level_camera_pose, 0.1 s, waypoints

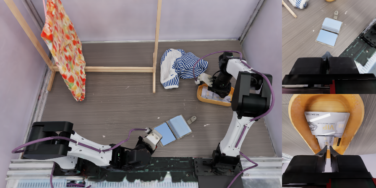R 384 930 520, -2 100 0, 27 0 96, 10. L 30 902 261, 61 48 63, 72 0 -70, 0. Camera 960, -2 87 50, 100 3 0
R596732380498600500527500596010 L507726315561548563572500430000

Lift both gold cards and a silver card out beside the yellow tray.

R596735378498600498527502596009 L507726315562548563571500430000
